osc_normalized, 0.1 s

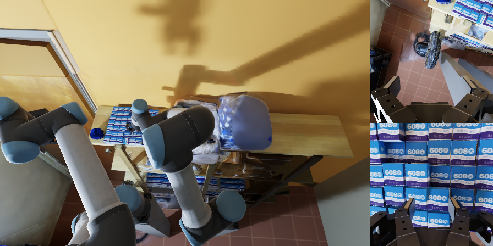R 407 268 39, 0 22 -98, 0 -98 -22, 48. L 163 498 355, 2 0 -100, 33 -95 0, 85. Camera -151 -36 1126, 51 3 -86, 5 -100 0

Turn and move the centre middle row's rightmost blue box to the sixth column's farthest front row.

[0.000, 0.000, 0.000, 0.000, 0.000, 0.000, -0.14, 0.000, 0.000, 0.000, 0.000, 0.000, 0.000, -1.00]
